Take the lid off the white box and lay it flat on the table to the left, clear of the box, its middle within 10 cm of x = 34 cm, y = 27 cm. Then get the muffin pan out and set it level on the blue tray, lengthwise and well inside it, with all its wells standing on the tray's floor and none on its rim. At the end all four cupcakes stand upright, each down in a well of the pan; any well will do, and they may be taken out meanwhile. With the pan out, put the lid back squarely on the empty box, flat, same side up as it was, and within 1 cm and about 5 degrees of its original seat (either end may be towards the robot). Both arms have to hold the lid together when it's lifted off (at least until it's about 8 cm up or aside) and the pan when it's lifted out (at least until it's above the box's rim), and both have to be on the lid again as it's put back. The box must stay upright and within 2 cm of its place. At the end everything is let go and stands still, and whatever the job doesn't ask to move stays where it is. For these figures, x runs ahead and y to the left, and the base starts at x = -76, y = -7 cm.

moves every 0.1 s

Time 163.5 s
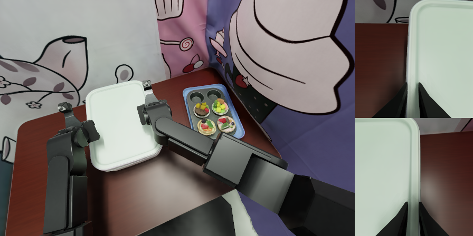C560 R472632337472576558593507535016e552596276 L418631318479573565594496535015e436607209

R503505498 L503512495497499498490
R503503499 L503510495497499499490
L501507496
L500505497
L500504497
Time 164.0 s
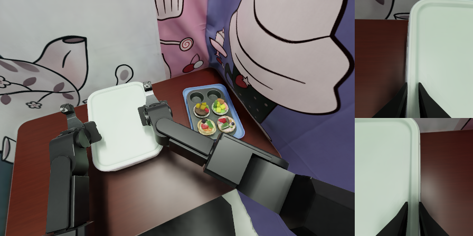C560 R473633337473577558593506535016e552596276 L419633317480574564593495535015e437608209

L500504498
L499503498
L499502498
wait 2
R500502500499500500490 L500503499
R500505498498500500490 L499505500
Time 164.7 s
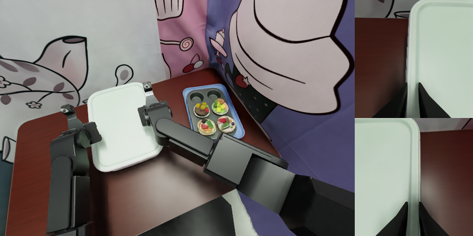C560 R473634337473577558593506536016e552596276 L419634317480575563593495536015e437608209

R501506499 L500507500498500499490
R500505500498501500490 L499506500
R500505501 L499504501
R499504501 L499504502
R499505502e498496505 L499505503
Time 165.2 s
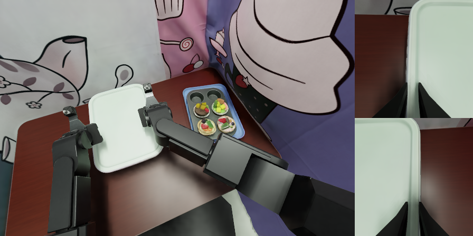C560 R472635337473577557593507535016e552596276 L418636316480575562593496536015e437608209

R499506502e498496506 L499506503
R500508502 L499507504
R500510501 L499508505
R501508501 L499505505
R501505501 L500503505
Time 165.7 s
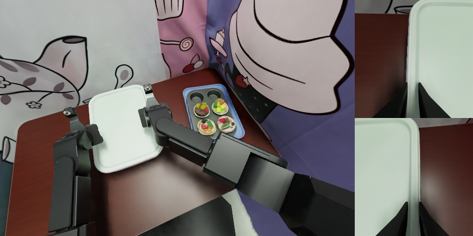C560 R472637337472578556593508535016e552595276 L418637316479575562593496536015e437608209

R501505501 L500504505
R501505501 L500503505
R501505501 L500503505
R501504501 L500504505
R501503500 L500504505
R501503499 L500504503
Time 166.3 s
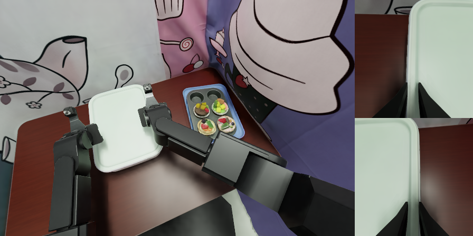C560 R472637337473578556593508535016e551595277 L418637317479575563593496536015e438608210

R502503499 L500504502
R502503499 L500504502
R502503498 L500503503
R501503498 L501503503
R501503499 L501503503
R501502499 L501503503
R501502499 L500503502
R502501500 L501503502
R502501500 L500503502
L501503502
R502502499 L501503502
L501503502
R501500500500500500514 L500501501500501500514
R500499500499500500514 L500499500500500500514
R500499500499500500512 L500499500500500500513
R497497499 L503498501
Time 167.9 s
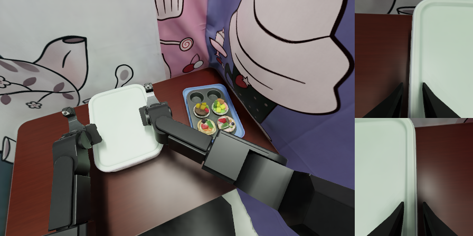C560 R473638338474579556594507534027e551595278 L417638317478575562593496537027e437608210

R495492502 L502494505
R494488505 L501490508
R493483505501499502540 L500484510500502500540
R492480504501499502540 L500478511502502500540
R490468501502498503540e501490513 L504467509503502501540
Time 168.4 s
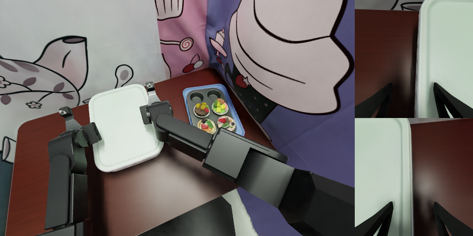C560 R475637338477582553595506532065e552594279 L415637315478579557592497539065e436608211

R488456498503498504521e503488515 L508455509505503501521
R487447498505496504510 L509446510508503501510
R487446498506496505500 L508443509509502501500
R486456496506496505500 L505452508508502502500
R488464497505497505500 L504459509508503503500
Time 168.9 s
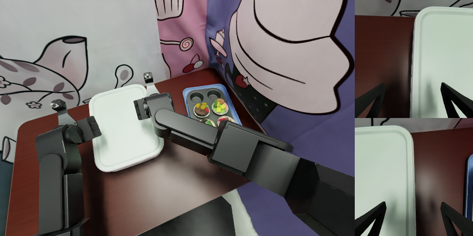C560 R475625336477582553595506532080e554590284 L417626314480579557592496538080e436608211

R488474498504497504500 L503469510506502502500
R489477501505497504500 L502474510506502502500
R489480502505498503500 L501476511506502502500
R489481501504498503500 L502477511506502502500
R488481500504497503500 L502476512507502503500
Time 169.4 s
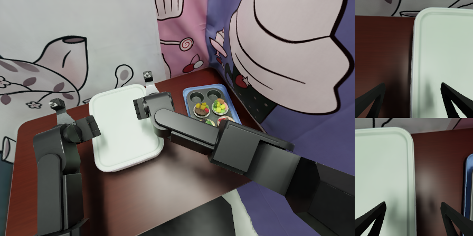C560 R475623336477582553595506532080e555590284 L418624313480579557592496538080e436608211

R488481501504497504500 L501476512507502503500
R490484501503498503500 L501482509505502502500
R494491500 L502490505503502501500
R495494500 L502496502
R496496499 L502498501
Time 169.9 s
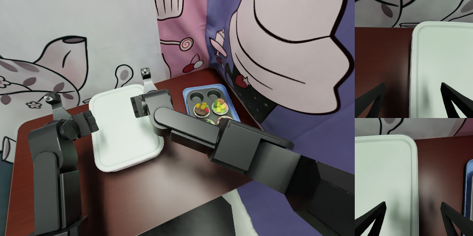C560 R474620336474580555594507534080e554589285 L417619316479576562593496537080e435608212

R496497499
R498498500
hold
hold
hold
